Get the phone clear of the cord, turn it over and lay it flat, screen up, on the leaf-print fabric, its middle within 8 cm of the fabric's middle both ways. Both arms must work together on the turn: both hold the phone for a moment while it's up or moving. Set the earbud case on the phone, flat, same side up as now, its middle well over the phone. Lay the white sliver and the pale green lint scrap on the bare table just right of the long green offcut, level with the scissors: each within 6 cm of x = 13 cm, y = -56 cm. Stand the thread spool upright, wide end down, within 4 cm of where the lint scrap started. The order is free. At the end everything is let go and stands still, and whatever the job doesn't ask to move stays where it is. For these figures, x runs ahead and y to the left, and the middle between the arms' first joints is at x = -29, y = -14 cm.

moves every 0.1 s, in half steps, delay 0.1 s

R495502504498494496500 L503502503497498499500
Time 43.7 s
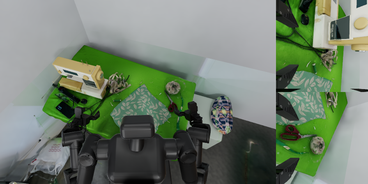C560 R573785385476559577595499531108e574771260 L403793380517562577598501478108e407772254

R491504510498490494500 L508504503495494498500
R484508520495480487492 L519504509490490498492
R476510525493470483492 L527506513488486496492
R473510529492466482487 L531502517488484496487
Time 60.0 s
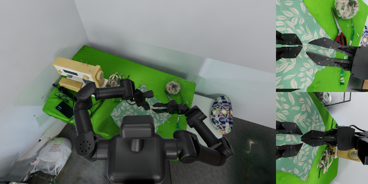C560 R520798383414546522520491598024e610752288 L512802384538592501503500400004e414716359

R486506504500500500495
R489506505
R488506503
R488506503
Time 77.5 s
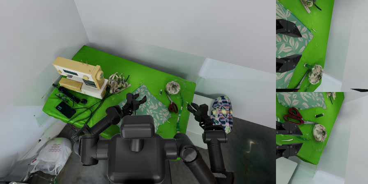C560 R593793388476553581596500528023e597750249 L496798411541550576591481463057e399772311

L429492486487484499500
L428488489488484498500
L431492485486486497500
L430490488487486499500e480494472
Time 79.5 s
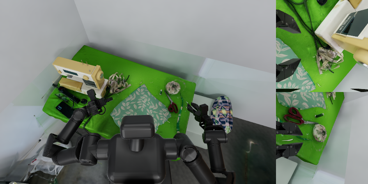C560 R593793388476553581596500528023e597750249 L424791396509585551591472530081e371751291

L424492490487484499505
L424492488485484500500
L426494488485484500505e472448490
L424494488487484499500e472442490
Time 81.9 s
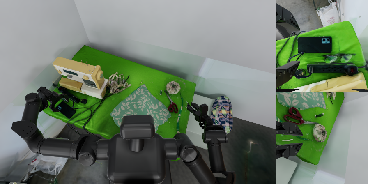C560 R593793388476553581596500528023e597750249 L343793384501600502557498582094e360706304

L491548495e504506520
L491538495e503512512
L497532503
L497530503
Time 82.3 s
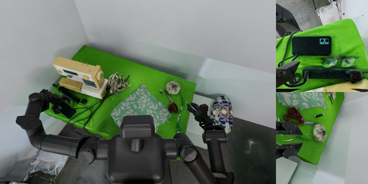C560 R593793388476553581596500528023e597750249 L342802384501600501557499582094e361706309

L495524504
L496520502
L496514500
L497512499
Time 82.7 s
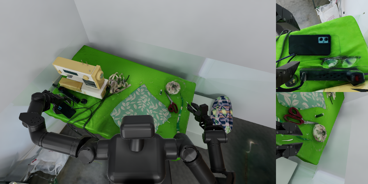C560 R593793388476553581596500528023e597750249 L342805385501600501557499582094e362706312

L496512500
L496514502
L496514500e501512502
L497512499e499514498
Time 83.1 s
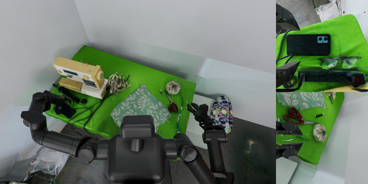C560 R593793388476553581596500528023e597750249 L342807386500600500558499582094e363706313

L500506500
hold
hold
hold
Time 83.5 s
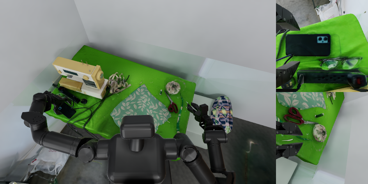C560 R593793388476553581596500528023e597750249 L342809385500600500557500582094e363708313

hold
L499510498
L499518498
L498530496
L498540496
L498540494
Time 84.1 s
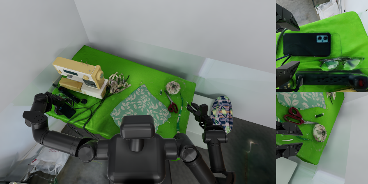C560 R593793388476553581596500528023e597750249 L342814386501600501557499582094e364709315

L496536495
L497524497
L498516494e499514498
L499508498500500500476e498512494
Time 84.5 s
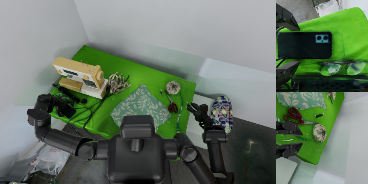C560 R593793388476553581596500528023e597750249 L341819385500600500558500582094e365710317

L501502502502500499476
L501500502500500500480
L501500502500500500486
L501500502500500500486
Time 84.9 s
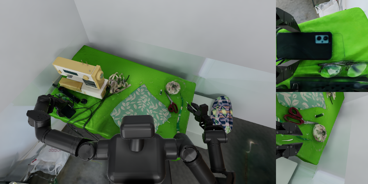C560 R593793388476553581596500528023e597750249 L341820385500600500557500582085e364712316

L501500502500500500486
L493500494
L486498486
L471496477
L460492476
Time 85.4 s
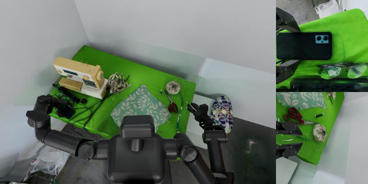C560 R593793388476553581596500528023e597750249 L340820383501600500558500582085e364712316

L470464484501502502490
L482440492501504502490
L495426504504506498490
L498420510504508498490
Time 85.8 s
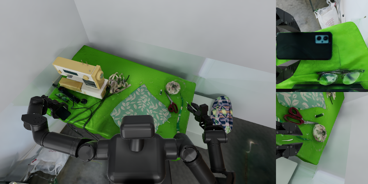C560 R593793388476553581596500528023e597750249 L334810378500600499560501580085e362710312

L496422506504506498490
L494424507504506498490
L496444506
L497460508
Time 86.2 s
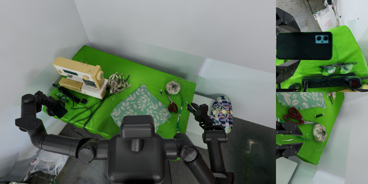C560 R593793388476553581596500528023e597750249 L333797378500600499564500577085e361708309

L500480504
L500492504
L499496503
L499496503
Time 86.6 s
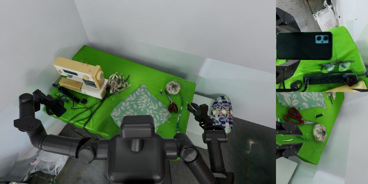C560 R593793388476553581596500528023e597750249 L333795378500600500564500577085e361707308

L500496504
L502496504
L501496502
hold
hold
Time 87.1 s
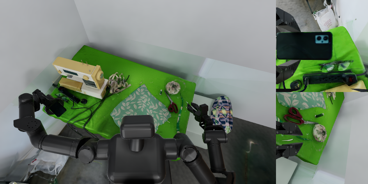C560 R593793388476553581596500528023e597750249 L333794379500600500564500577085e361707308

hold
R487498499497498503500 L510496498503506497490
R475496497494498507500 L520494496506508493490
R454490499491494510507 L536486494512512486490
R436486498489492515507 L552478489518518482490
R430484499489490515510 L556474490519520479490
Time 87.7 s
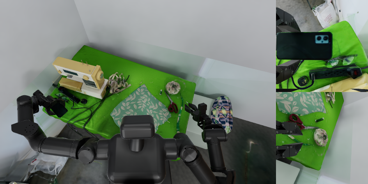C560 R584793386468557576594511531028e598751252 L340792377510599507570488570085e360709302

R432484498489490515507 L559474491520520476490
R432484498488492518508 L557474491519520479490
R432484498488492518506 L556478488518518480490
R430484499489490515509 L560478493517518478490
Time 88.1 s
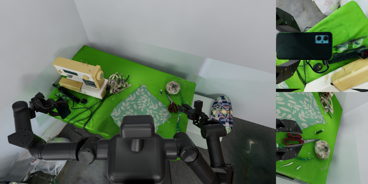C560 R570791384456559568590527534037e600754258 L352787374527595518576467557085e359713295

R429486497489490515507 L560480493515516479490
R429486497488490518509e492534549 L560482493513514479490
R430486499488490518506e489534552 L562486492513514479490
R431484501488492518508 L562488492511512480490
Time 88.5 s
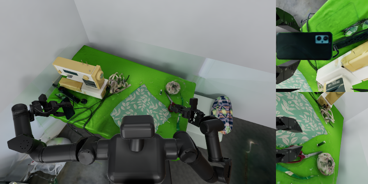C560 R555789383444559559583542537046e599758266 L364784372544587523574450544085e359716291

R430486499488492518506 L563490491509512479490
R430488499488492518509 L566494492507510480490
R429488497486490519507e516496539 L567496494505510481490
R431488496486490519509e525486533 L566498492504510479490
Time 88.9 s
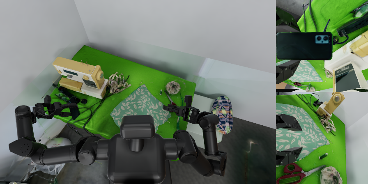C560 R542786382435556551575555537053e598762274 L376782371556579525570439537085e359719288

R434494493487490516506 L566496492505510481490
R430494492487492516509 L566498492505510481490
R430492494485492517507 L566498492505508481490e501500491
R430490494486490519509 L566496492505508481490e499496492
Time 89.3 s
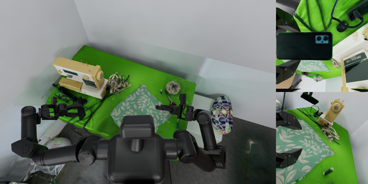C560 R527784380425551541565568535062e600762281 L390781370569568524562427529085e359721287

R430490494488490518506 L566500488505510481490
R430492494487490516509 L566498492505510481490
R429492495485492517506e494506537 L568498491504510479490
R429490495486492519509 L566496492504510479490
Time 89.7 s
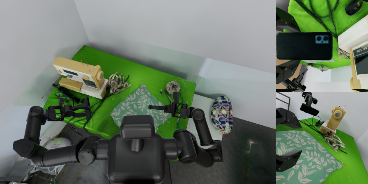C560 R511782378415543530551580530073e598764290 L405779369581554521550416522085e359722286

R431492490485490517506 L567496489505510481490
R430490492485490517509 L568496491505510481490
R429490495486490519507 L568496491504510479490e498488512
R429490495486492519509 L567498489505510481490
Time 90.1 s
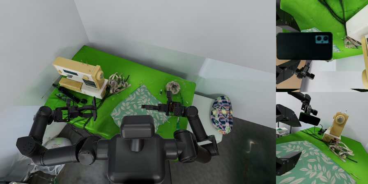C560 R498780377409535521540588525080e595766296 L416778368589542518540410516085e359722287

R428488493486492519506 L567502485503510481490
R428488493486492519509 L567502485502510480490
R428490493486492519506 L566500488505510481490
R428490493486490519509 L567502483503510481490
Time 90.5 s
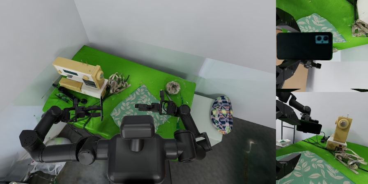C560 R482778375403523512525596516090e586771302 L431776367596526514525404508085e359717294

R428488493486490519506 L568502481502512480490
R430488492488492518509 L567502483502510480490
R436490492487492516507 L560506482500510485490
R457494496491494510500 L539508484500506489490
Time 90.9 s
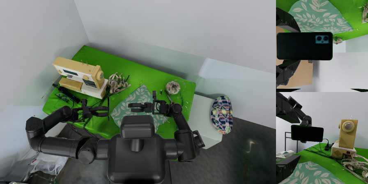C560 R468776373401511504511599508099e578774307 L444775365599512508512401503085e361711305

R465494499495496509506 L532504489501506491490
R467494499495496509505 L532500493501504491490
R468494496494496507500 L530498494501504491490
R475496497494496507500 L523500493501504491490
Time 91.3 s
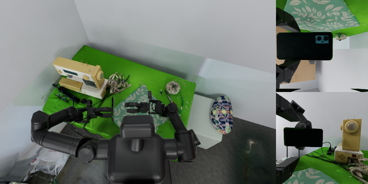C560 R462775373400505501505600504105e572775309 L450775365600506505506400501085e363709312

R480496498496496506500 L519500494501504493490
R486498497 L513500495
R488498498499498503500e508494510 L511500495
R488498498497498503500e509494511 L512498497500502496490
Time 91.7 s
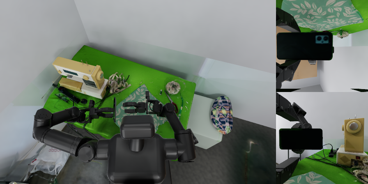C560 R458774372400501499501600502105e570775311 L453775364600503504503400500085e364710316

R490504498 L514498496
R488500498497498503500 L512500497500502496490
R489498500 L510500498
R494500500 L506502498
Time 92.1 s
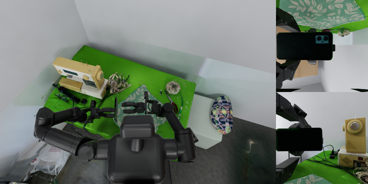C560 R456774372400500498500600500105e570775312 L455775364600500502500400500085e365710317

hold
hold
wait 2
R487502499
R476502499
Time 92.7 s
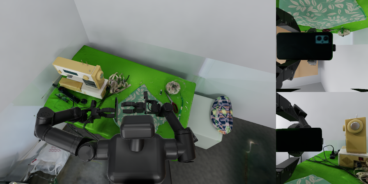C560 R455774372400500498500600500105e569775313 L456775364600500502500400500085e365710318

R474500500
R486500502
R489500500e510494509
R488500503e513494510
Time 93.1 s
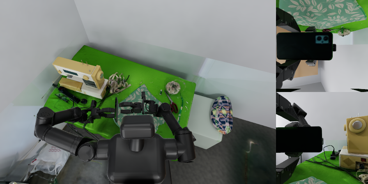C560 R451774372400499498499600499105e567775314 L456775363600500502500400500085e365710318

R488502498
R489502500
R487502501
R487500501
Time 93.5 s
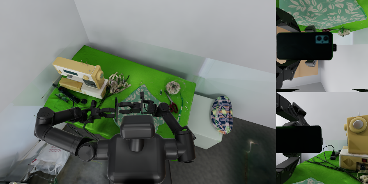C560 R449774372400499498499600500105e568775315 L456775363600500502500400500085e365710318

R492500501e512494508
R496500502500502500464e514494507
R502504499501500497464
R502502499502500499469
